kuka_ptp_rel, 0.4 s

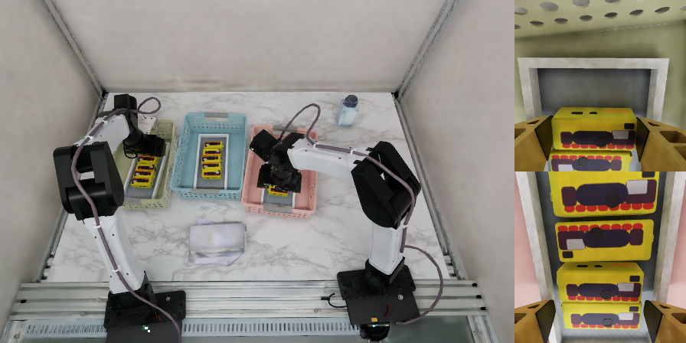R joints 40 111 76 -50 6 52, 303 -82 33, 14 -2 -99, -25 -97 -2, 72. L joints 4 125 94 -43 4 14, 480 321 29, 28 -6 -96, -20 -98 0, 60. Camera -118 41 856, 50 -7 -86, -11 -99 1

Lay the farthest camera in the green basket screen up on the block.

R: PTP_REL {A1 -0.06, A2 -17.77, A3 -3.55, A4 4.69, A5 -1.18, A6 -2.80}
R: GRIP(72.4)
L: PTP_REL {A1 -0.32, A2 -2.88, A3 2.37, A4 -1.11, A5 0.03, A6 -0.34}
L: GRIP(50.9)
